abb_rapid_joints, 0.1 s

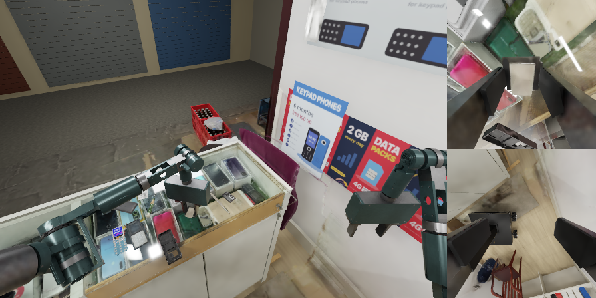R joints -71 72 101 -112 16 134 -5, 469 -430 102, -2 -2 -100, -1 -100 2, 80. L joints -136 -100 145 -55 -31 91 -36, 614 128 13, 0 0 -100, -23 -97 0, 39. Torso joints 216. Base. Camera 103 -2 694, 80 1 -60, 0 -100 0
T_ROB_R: MoveAbsJ [-70.7,72.4,100.7,-112.1,15.9,134.3,-4.7], vmax, fine, tool0;
T_ROB_R: g_MoveTo 80.0;
T_ROB_L: MoveAbsJ [-135.5,-100.0,145.0,-55.3,-30.8,91.5,-36.1], vmax, fine, tool0;
T_ROB_L: g_MoveTo 39.4;
Set_torso [216.4];
Set_base [0.0,0.0,0.0];

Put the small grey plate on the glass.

T_ROB_L: MoveAbsJ [-135.6,-99.9,144.9,-55.9,-30.9,92.2,-36.1], vmax, fine, tool0;
T_ROB_L: g_MoveTo 34.8;
